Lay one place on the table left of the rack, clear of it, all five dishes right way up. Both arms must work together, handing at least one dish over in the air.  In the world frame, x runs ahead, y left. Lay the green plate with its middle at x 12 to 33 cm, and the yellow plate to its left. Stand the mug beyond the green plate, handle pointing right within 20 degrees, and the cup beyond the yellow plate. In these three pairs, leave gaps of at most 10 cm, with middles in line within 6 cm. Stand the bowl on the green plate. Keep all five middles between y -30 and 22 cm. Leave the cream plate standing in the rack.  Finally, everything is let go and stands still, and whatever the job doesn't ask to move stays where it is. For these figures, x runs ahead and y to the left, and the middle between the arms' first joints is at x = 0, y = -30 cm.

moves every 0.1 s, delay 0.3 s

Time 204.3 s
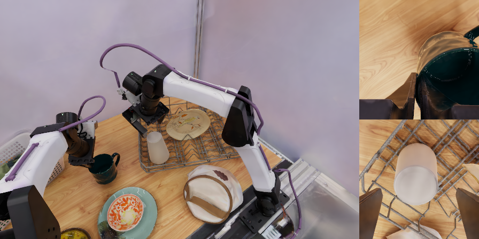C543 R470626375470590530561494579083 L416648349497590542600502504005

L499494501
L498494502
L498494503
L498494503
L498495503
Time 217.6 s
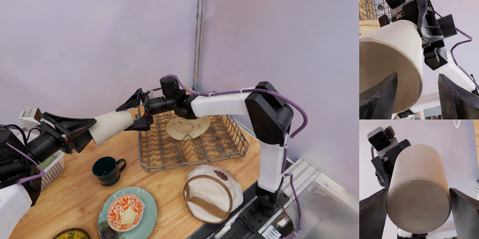C543 R450601361403514483518596478066 L437592346549501587522403489046

L502500509
L502499508
L502499507
L502500504500501500472
L501500502500500500472
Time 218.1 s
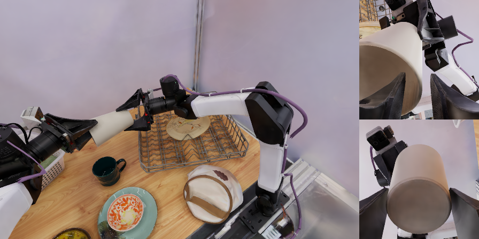C543 R450601361403514483518596478066 L437592348549502587523403489028

L500500501500500500483
L499501500500500500495
L499501500500500500495
L499501500500500500495
hold
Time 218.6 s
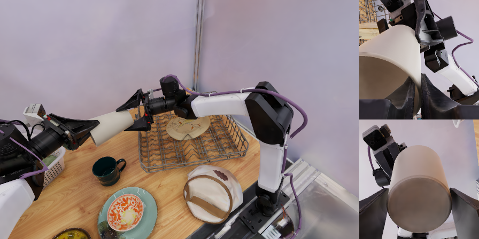C543 R450602361403515483519596477066 L437592349550501587524404488006

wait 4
R500499500501499501518
R500499500501499501518
R500499500501499501517
hold
L502495498
L502495498
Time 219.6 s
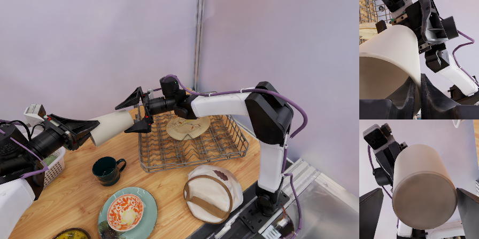C543 R450602361403514483518596478082 L437593349550502587523403489006

L501495498
R508499506 L501496498
R515499513 L501496498
R527498520 L501496498
R536498527 L501496498
R538497526 L501496498
R541492518 L499498497499499502495
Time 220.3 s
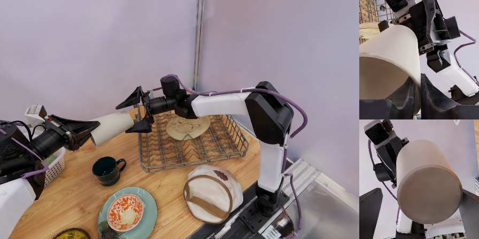C543 R451601362403514481518596479083 L437593350550502587523403489006

R543489511 L497500496498498504495
R542491507 L496501496497498505495
R541493507498499498500 L491506493493497510495
R539496507497499497500 L484510490489496515495
R533500504496499496500 L477513486486495520495
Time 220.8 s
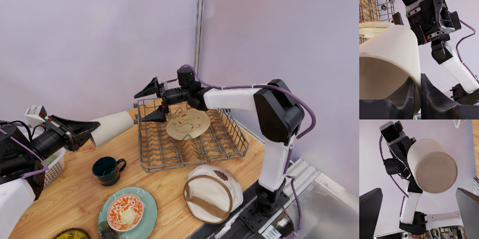C543 R465598372402512483515597481083 L437594349549504587524403490006

R528501503496499496500 L473517482484494522495
R518502499496499496500 L473522479481494523495
R511503497496499497500 L475527476479495522495
R507504497496499497500 L475529474478496522495
R506503498496500498500 L474529473477497521495
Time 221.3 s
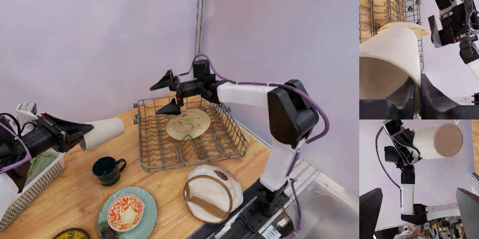C543 R477594376402512483515597482083 L432595347542522588542409502006

R505503499497501498500 L473531473476497521495
R505503500497501498500 L472533474475498520495
R504503500497501498500 L471538475474498519495
R503503500497501498500 L470540474473499519495
R502503499 L470539474473499518495
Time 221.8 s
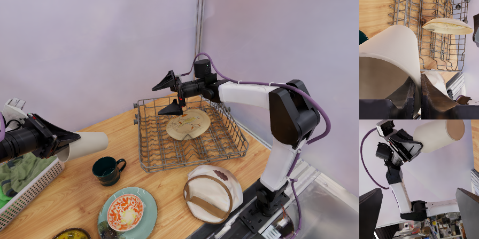C543 R478594376403512481516597481083 L423598339527548584565427521006

R501502499 L470537475473499518495
L470536475474500518495
L471537476473500518495
L472538477473501518495
L473537478473501518495
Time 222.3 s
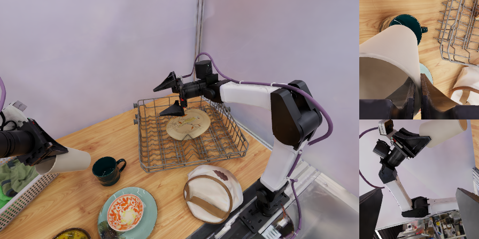C543 R479595375403514482517596478083 L414606333510572569579452538006

L473538479473502518495
L474538480472502517495
L477541482475502515495
L480541485479501512495
L485539486483501509495
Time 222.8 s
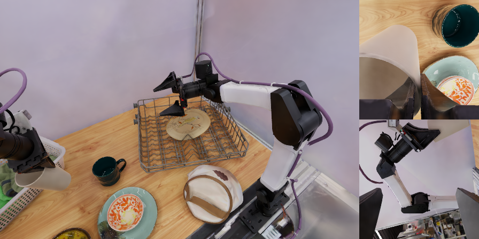C543 R479595375403514482518596478083 L404615327493586550585480548006

L488537488486501507495
L490533493489501505495
L493530497491501503495
L495527499493501502495
L497527499494501501495
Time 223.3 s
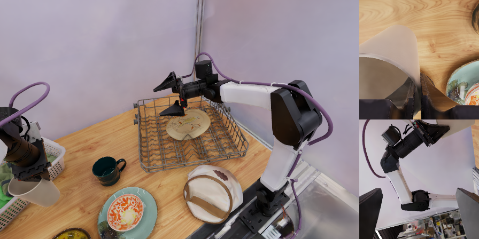C543 R479595375403514482518596478083 L398626323480593531587503549006

L498528498494501500495
L499526498495501500495
L499524498495501500495
L499522498495501500495
L499517498496501500495
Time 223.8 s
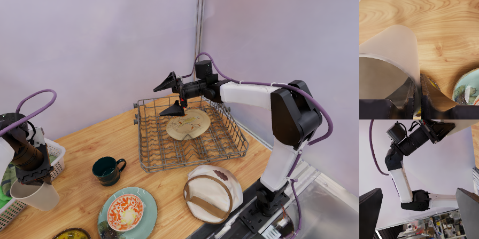C543 R479595375403514482518596478083 L397631322478593529587506548006

L499515498496501500495
L499514497495501500495
L500514496495501500495
L500514496495500500495
L500513496495500499495
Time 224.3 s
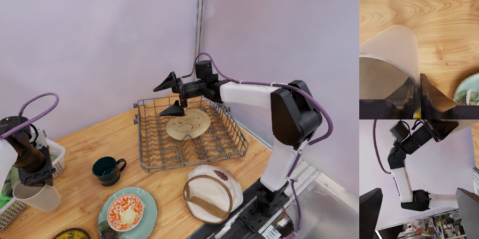C543 R479595375403514482518596478083 L396633323477593529587506548006

L500511497496500499495
L500507498
L501502498
L501499498
L501499498
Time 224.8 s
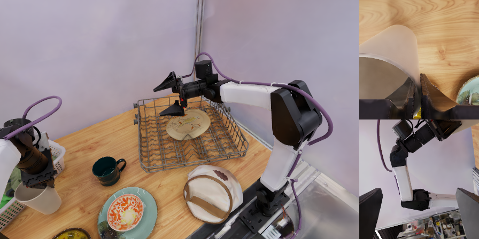C543 R479595375403514482517596478083 L396636322478594526588508547006

L501499499
L501499498
L501499499
L501499499
hold
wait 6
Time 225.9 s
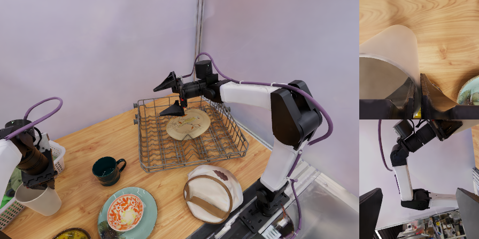C543 R479595375403513482517596478083 L396637322478594525588508547006

L500502501
L500505500
L500508500501501499495
L500508501
L498507503
L498507505504501500495
L498509505504501499495
L499507505504501499495
L498505506504501499495
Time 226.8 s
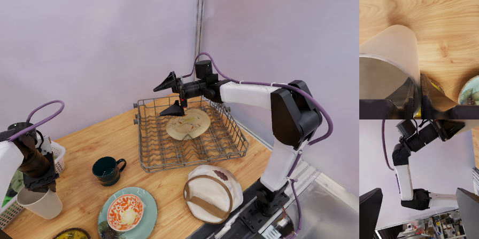C543 R479595375403513482517596478083 L397639321479595523588508547006

L498506506505501499495
L498508505504501499495
L498508504504501499495
L497506505504501499495
L497506506504501500495
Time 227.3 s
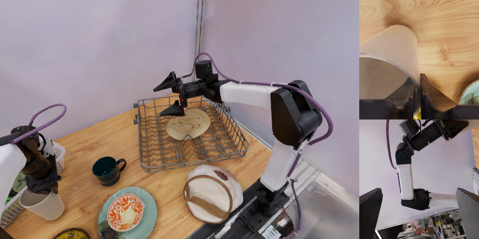C543 R479595375403513482517596478083 L397643321480595523588508546006

L497506505504500500495
L497508504504500499495
L497508504504500499495
L497508504504500499495
L500500500500500500495
